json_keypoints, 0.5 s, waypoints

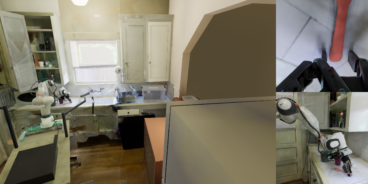R 672 -301 7, 14 -34 -93, 94 35 1, 44. Camera -2258 -447 1061, 88 -37 -31, -39 -92 0
{"arm": {"points": [656.2, -259.9, 118.6, 642.7, -311.6, 6.6, 702.3, -289.6, 7.2]}}

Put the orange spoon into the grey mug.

{"arm": {"points": [653.6, -259.0, 124.2, 660.3, -303.5, 12.5, 679.4, -296.5, 12.8]}}
